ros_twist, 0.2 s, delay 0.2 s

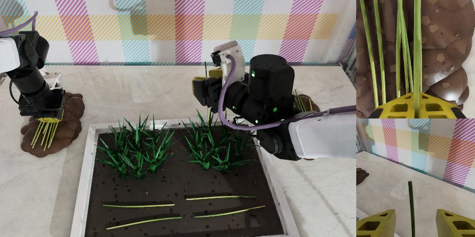R 463 -66 184, 82 54 -20, 55 -84 0, 35. L 484 318 36, 18 1 -98, 5 -100 0, 2. Camera -30 -1 585, 68 -1 -73, -1 -100 0

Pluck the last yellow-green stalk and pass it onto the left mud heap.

right_twist: {linear: {x: 0.000, y: 0.000, z: 0.000}, angular: {x: 0.00, y: 0.00, z: 0.00}}
right_gripper: {position: 0.036}
left_twist: {linear: {x: -0.002, y: -0.002, z: 0.000}, angular: {x: 0.00, y: 0.00, z: 0.00}}
left_gripper: {position: 0.000}
